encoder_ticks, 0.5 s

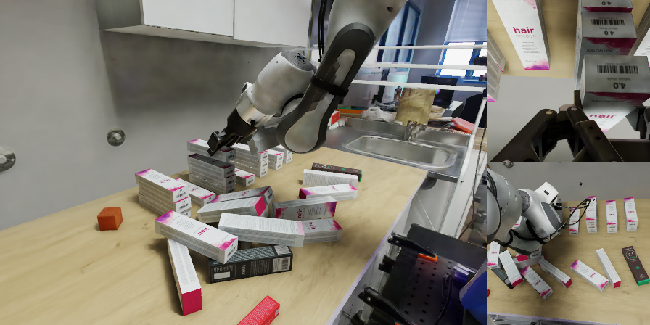R joints 35 21 -34 -133 -25 197 32, 671 75 129, 70 3 -72, -3 100 1, 46. Camera 135 569 365, 62 -70 -35, -75 -66 2
2446,2286,1663,530,1764,4289,2413,46

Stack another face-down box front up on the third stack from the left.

2434,2337,1675,555,1779,4314,2420,6
